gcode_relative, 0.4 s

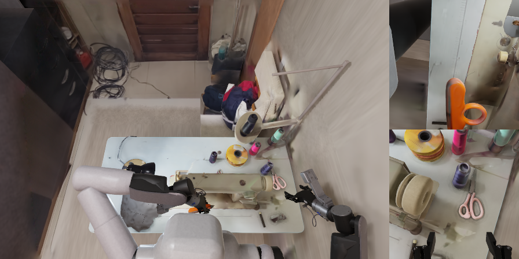R 261 -439 233, 54 17 -83, 35 -94 3, 70. L 197 -45 214, -5 -42 -91, 98 15 -12, 23. Camera 38 15 1215, 48 -1 -88, 0 -100 1

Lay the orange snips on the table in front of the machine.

T2 G91 G1 X-6.3 Y6.4 Z-45.0 A4.3 B-1.0 C-5.1 S0.0
